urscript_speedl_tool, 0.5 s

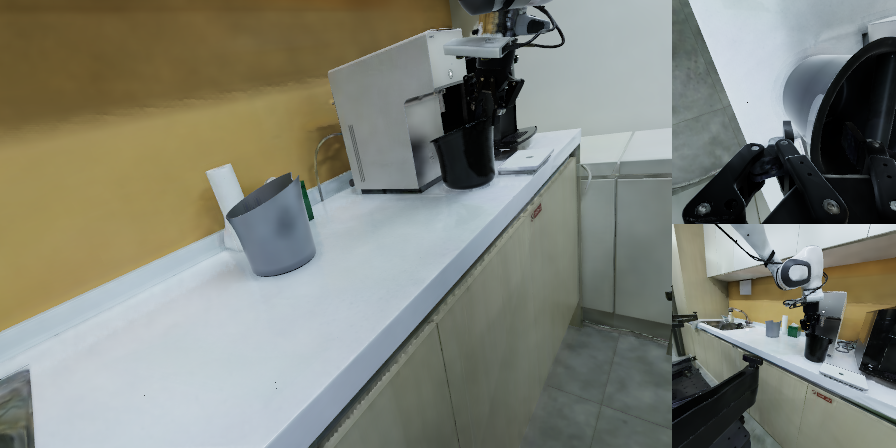R 336 107 816, -13 96 24, -47 -27 84, 46. Camera 656, -8 31 95, 97 25 0

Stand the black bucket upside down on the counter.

speedl(in_tool([0.000, 0.000, 0.024, 0.00, 0.00, 0.00]), a=5)
rq_move(122)
